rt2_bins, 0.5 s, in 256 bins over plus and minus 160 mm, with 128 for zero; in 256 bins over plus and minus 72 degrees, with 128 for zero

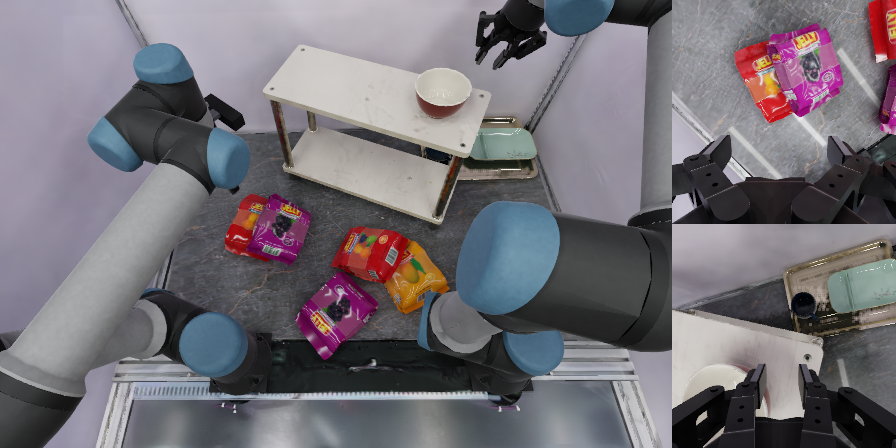R 511 -260 452, 24 18 -95, -21 -95 -23, 29. L 328 314 313, 1 1 -100, -65 -76 -1, 85. Camera -160 32 947, 50 4 -86, 0 -100 -5

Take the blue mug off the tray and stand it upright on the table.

0 199 94 58 115 121 165 166 128 128 128 128 128 128 0
